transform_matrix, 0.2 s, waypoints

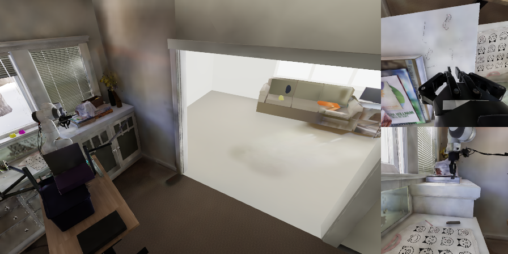R 508 -167 265, 2 -2 -100, -16 99 -2, 20. Camera -2008 -5 1477, 63 -58 -52, -68 -73 0
matrix: -0.987 -0.157 0.020 0.508 -0.157 0.987 -0.021 -0.167 -0.016 -0.024 -1.000 0.265; gripper: 0.020

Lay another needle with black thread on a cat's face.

matrix: -0.984 -0.181 0.001 0.504 -0.181 0.983 -0.004 -0.165 0.000 -0.004 -1.000 0.268
